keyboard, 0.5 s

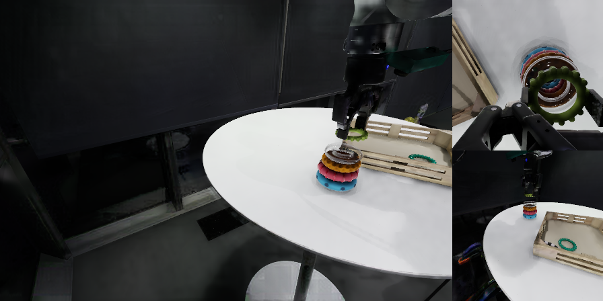R 285 214 469, 2 100 -3, -85 0 -53, 65. Camera 360, -2 47 88, 100 4 0

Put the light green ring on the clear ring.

> a1 f16 w1 x40
